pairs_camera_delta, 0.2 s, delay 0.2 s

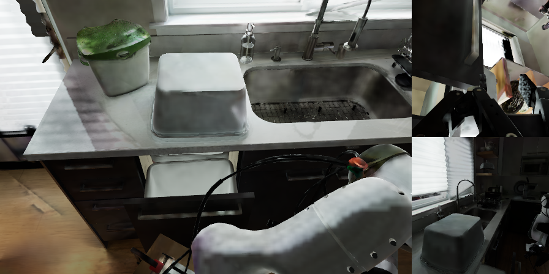R 206 268 806, -89 -46 8, 3 -24 -97, 45. Camera 705, 0 -68 -73

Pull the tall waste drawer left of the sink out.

position x=+0 y=+0 z=+0 rotation rx=+0.4 ry=-0.1 rz=-0.1 grip=-1
